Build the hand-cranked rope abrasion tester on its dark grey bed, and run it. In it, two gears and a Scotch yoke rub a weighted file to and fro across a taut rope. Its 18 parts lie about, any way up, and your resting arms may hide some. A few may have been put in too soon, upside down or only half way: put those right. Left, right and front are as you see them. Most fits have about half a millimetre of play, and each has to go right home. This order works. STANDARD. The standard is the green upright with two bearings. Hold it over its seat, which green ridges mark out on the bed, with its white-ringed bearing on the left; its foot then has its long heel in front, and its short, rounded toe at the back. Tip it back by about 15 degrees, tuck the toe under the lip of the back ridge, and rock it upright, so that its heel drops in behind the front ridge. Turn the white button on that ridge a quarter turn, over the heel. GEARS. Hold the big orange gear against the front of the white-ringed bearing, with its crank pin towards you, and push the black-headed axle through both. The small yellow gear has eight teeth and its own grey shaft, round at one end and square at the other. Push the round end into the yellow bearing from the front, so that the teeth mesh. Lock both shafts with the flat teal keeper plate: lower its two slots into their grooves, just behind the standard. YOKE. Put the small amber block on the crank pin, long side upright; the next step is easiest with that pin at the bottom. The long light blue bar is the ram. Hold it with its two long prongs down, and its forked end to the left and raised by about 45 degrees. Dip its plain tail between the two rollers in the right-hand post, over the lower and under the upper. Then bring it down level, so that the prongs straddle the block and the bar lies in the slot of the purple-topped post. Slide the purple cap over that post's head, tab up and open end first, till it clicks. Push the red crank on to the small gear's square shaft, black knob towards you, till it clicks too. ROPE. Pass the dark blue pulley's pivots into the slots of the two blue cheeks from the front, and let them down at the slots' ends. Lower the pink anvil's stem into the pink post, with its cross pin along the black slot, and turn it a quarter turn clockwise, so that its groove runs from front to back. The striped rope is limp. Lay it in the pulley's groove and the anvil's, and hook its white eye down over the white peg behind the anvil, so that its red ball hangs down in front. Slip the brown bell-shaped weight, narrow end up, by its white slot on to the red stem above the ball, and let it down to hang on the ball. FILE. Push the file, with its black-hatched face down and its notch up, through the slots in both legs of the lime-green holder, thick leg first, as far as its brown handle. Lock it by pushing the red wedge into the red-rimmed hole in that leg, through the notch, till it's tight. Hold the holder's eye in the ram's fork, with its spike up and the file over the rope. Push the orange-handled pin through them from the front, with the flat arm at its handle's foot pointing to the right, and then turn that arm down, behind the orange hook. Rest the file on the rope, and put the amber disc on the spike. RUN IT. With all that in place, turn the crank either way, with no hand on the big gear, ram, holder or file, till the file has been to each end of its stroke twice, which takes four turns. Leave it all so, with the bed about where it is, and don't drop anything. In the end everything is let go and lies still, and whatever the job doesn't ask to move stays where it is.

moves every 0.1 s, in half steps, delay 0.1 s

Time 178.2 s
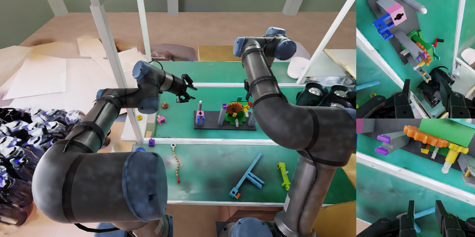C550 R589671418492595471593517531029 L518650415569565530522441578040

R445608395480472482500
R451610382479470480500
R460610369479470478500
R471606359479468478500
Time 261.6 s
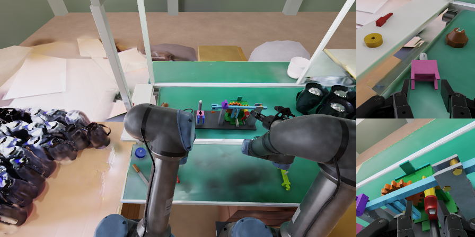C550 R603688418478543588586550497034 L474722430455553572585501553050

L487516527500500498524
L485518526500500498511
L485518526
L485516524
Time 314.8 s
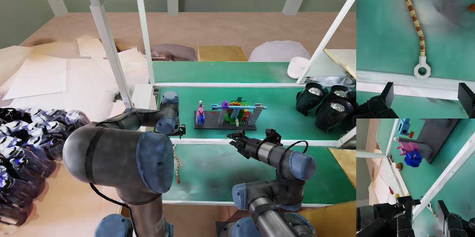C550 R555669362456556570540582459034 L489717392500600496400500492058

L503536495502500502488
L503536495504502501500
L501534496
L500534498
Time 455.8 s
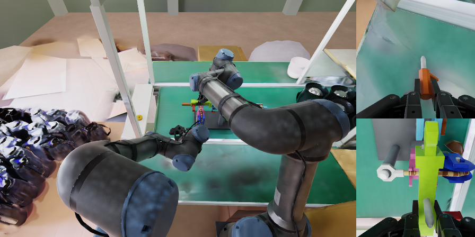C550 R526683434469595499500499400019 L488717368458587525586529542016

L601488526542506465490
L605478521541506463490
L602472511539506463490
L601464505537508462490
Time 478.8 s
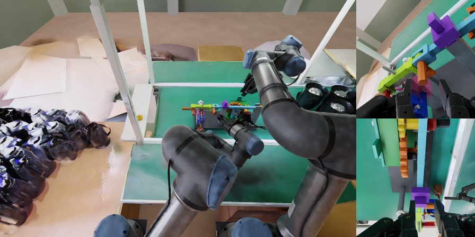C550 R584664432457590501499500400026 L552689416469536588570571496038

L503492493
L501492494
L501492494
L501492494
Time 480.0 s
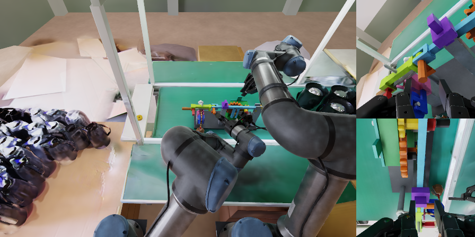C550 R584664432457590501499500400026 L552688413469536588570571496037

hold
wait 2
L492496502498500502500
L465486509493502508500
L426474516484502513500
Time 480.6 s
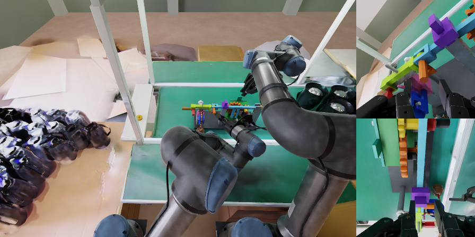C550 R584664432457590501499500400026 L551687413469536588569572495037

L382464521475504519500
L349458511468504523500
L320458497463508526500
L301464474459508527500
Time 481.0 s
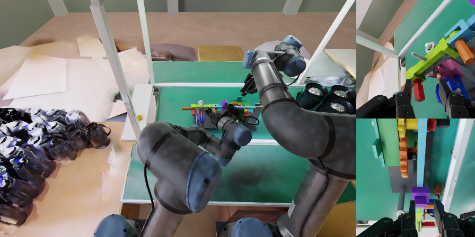C550 R584664432457590501499500400026 L526680415465547581559578480037

L289476448454512526500
L289494419452512522500
L298510393451516518500
L318528371454516514500
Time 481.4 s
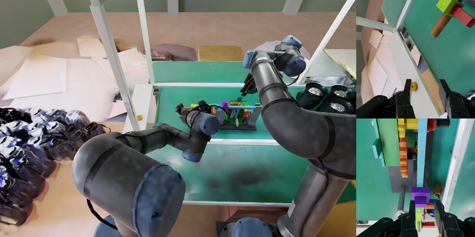C550 R584664432457590501499500400026 L484679399463566566543575449037

L343544355455518511500
L373556351458516507500
L401564357464516501500
L426566370469516498500
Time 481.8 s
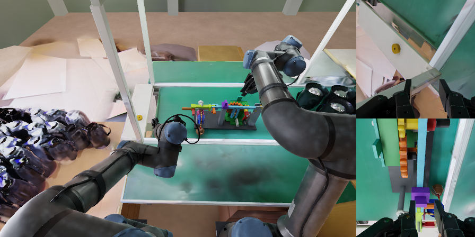C550 R584664432457590501499500400026 L463687376466578552535562430037

L451562392477514497500
L469550419483510497500
L483532450489506498500
L492514479
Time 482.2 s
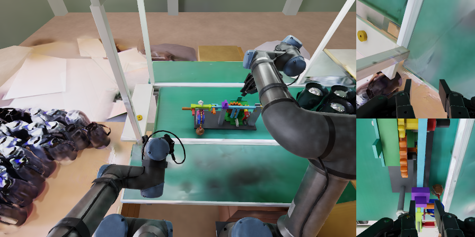C550 R584664432457590501499500400026 L456696359471585545530552420037

L499504494
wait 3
L495500503
L482496512496502501500
L462488524491502504500
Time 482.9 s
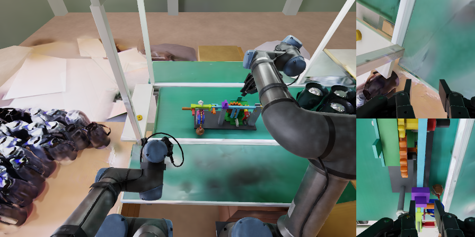C550 R584664432457590501499500400026 L455696359471585544529551419037

L440476535487504505500
L419468542485506505500
L400462541482510504500
L386454540482510504500
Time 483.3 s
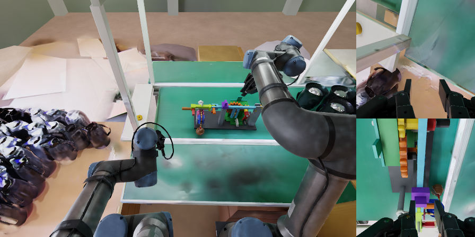C550 R584664432457590501499500400026 L439691367470589536524543413037

L372450533482512502500
L364446524484512501500
L362446513484512499500
L365444502488512500500
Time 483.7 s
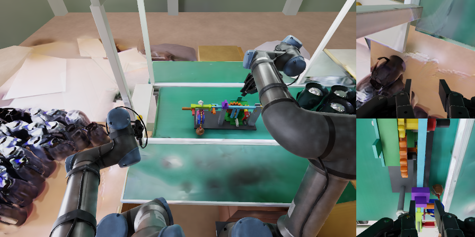C550 R584664432457590501499500400026 L416681371472592528517534407037

L374446492489512498500
L387450485492510500500
L405454483494508499500
L429466484496506499500
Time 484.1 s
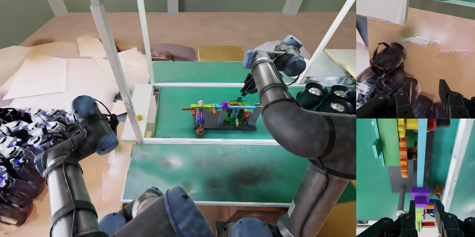C550 R584664432457590501499500400026 L396673368474593525511529405037

L455480489
L479490496
L494498499
hold
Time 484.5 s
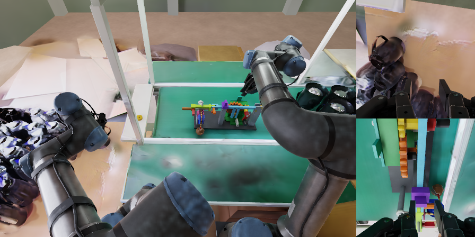C550 R584664432457590501499500400026 L392671367475594525511528405037

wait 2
L500500508
L500500529497504496500
L502500559496510491500
L505504591492514483500
L513514620491518477500
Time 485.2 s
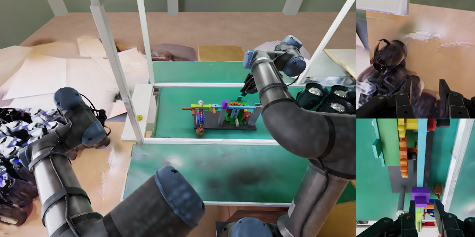C550 R584664432457590501499500400026 L393671375481595524507526404037

L522528645488520474500
L534546661486522472500
L546566670482522473500
L561586673480522474500
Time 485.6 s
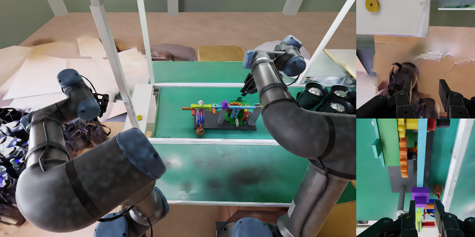C550 R584664432457590501499500400026 L398678403500599517498517401037

L576604668480520474500
L588614657481518475500
L594620638481518477500
L594618615481516479500
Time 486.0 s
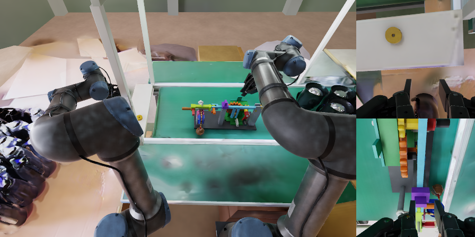C550 R584664432457590501499500400026 L415700435518598502486504401037

L586608588484514483500
L568586563487508488500
L545556538492506493500
L520526516
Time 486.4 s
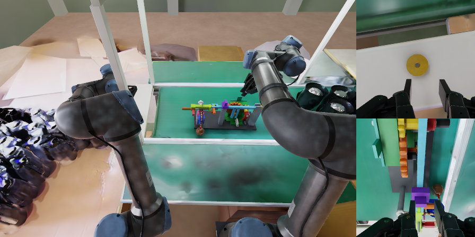C550 R584664432457590501499500400026 L425714445525597494482498402037

L507508505
L502502502
L500500502
L500500500
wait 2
L504512499500500498527
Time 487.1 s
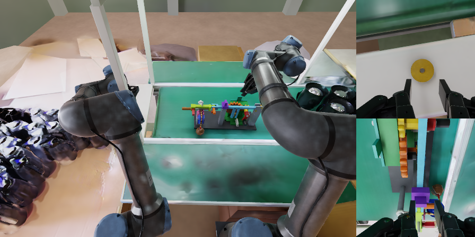C550 R584664432457590501499500400026 L426714446525597493481498402038

L506524501500500498527
L510534500499500496526
L510534498501500496512
L512534498
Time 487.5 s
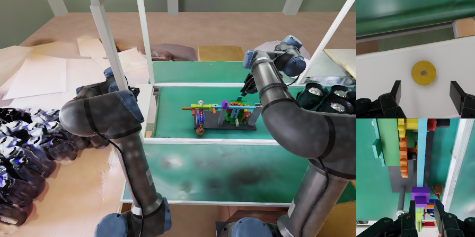C550 R584664432457590501499500400026 L428719446527596493481499402064

L510532498
L504522499500500498500
L508522498
L508524498
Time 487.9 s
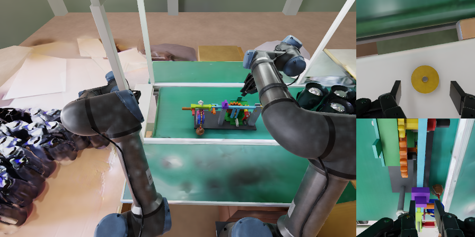C550 R584664432457590501499500400026 L429724445528596494481499402064

L507530496
L507528496
L507526496
L506520499
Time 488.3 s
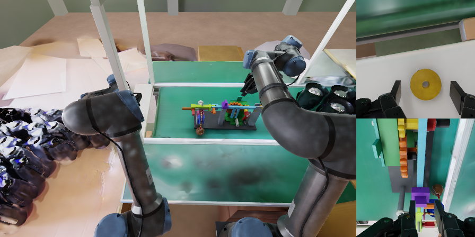C550 R584664432457590501499500400026 L430728445528596494481499402064

L506512499500500500460
L502504500500500500460
L502502500500500500460
L500500500500500500460
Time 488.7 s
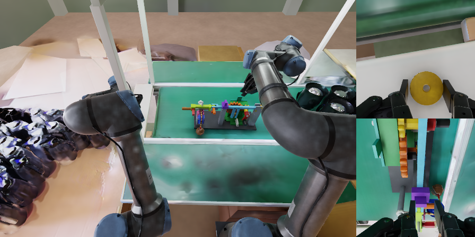C550 R584664432457590501499500400026 L431730445528596494481500402043

L500500500500500500460
L500500500500500500460
L500500500500500500460
hold
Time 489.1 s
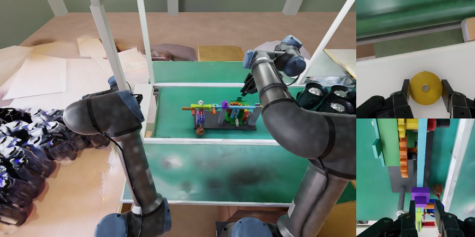C550 R584664432457590501499500400026 L431730445528596494481499402043

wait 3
L500482500
L500464500
L500448500
L498444502
L498462502
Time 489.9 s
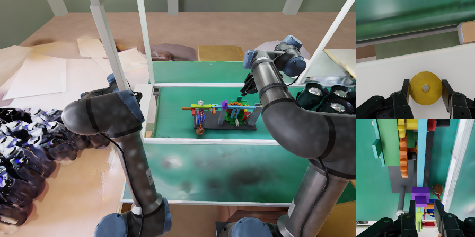C550 R584664432457590501499500400026 L431724445529596493481499402043

L498480502
L500494502
L500494502
L500494502
L498494500
L498496500
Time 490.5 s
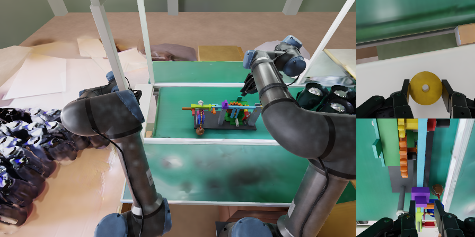C550 R584664432457590501499500400026 L431721445529596494481499402043

hold
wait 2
L494492491
L479472470
L458444435
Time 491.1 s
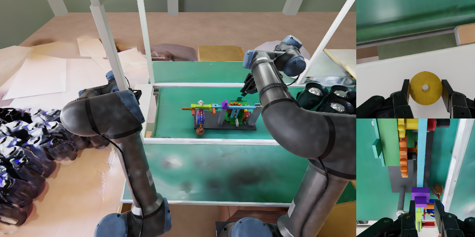C550 R584664432457590501499500400026 L430719443528596494481500402043

L438420397
L431404363
L433400334
L442402312
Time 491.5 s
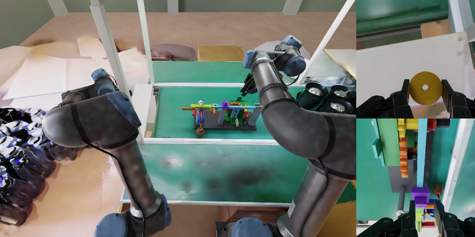C550 R584664432457590501499500400026 L417701417529596494481500402043

L458416298
L477430294
L497450300
L510468314
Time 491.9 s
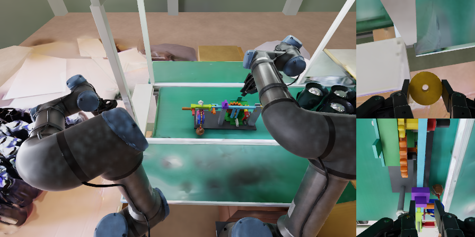C550 R584664432457590501499500400026 L414689380528596494481500402043

L521484338
L526496368
L524504401
L516504439
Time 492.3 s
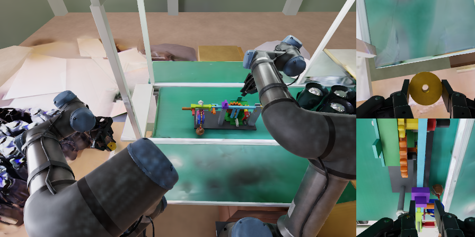C550 R584664432457590501499500400026 L417688359528596494481500402043

L509504474
L503502493
hold
hold
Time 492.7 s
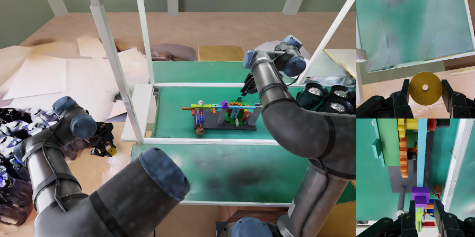C550 R584664432457590501499500400026 L418688356528596494481500402043

hold
L507500503
L527496511
L560490522498502502490
L594482531
L624476535501502506490
L649470530
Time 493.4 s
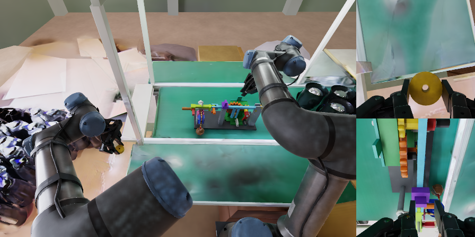C550 R584664432457590501499500400026 L436685361526596493480499402043

L672466519501502506490
L685464504
L693462486502504502490
L691462466
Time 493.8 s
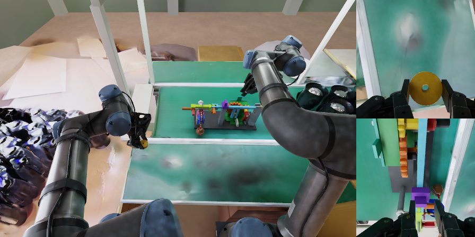C550 R584664432457590501499500400026 L465680362524597493479499402043

L685462449
L669464436500502498490
L647466430499504496490
L619472434
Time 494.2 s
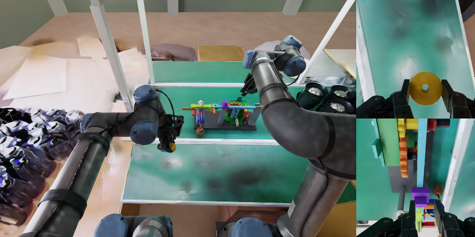C550 R584664432457590501499500400026 L499673349526596493476499403043

L589478445
L554486464
L523492483
L507496496
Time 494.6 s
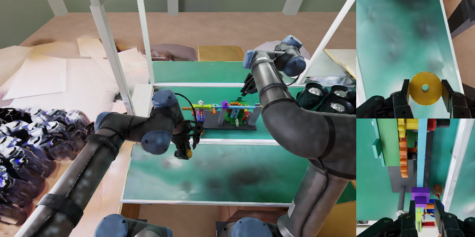C550 R584664432457590501499500400026 L508671343526596493476499403043

hold
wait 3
L502494510
L510486537500502498490
L518474574
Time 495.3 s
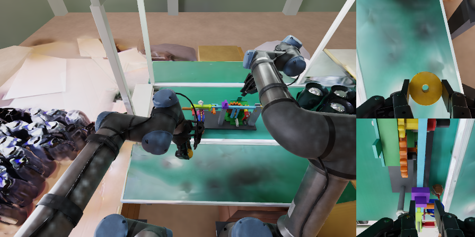C550 R584664432457590501499500400026 L509669347526596493476500403043

L528466615
L535464646
L542470673500502500490
L550484690
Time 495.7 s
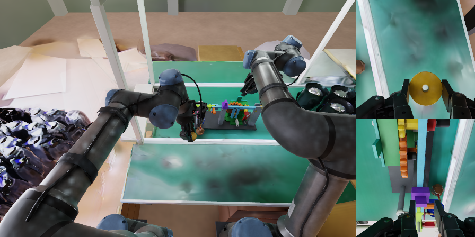C550 R584664432457590501499500400026 L515663374527596493475500403043

L554502701500504500490
L557524703
L555540695500504500490
L552556679
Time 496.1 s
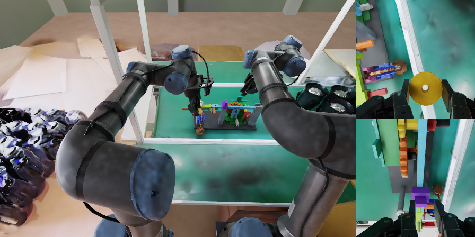C550 R584664432457590501499500400026 L525667410527596493473500404043

L545562656500504500490
L539566629
L530556594
L518538558
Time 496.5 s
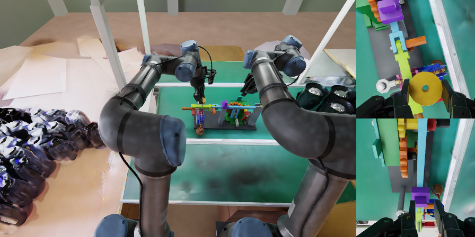C550 R584664432457590501499500400026 L532677432527596493472501404043

L507520525
L501508506
hold
hold
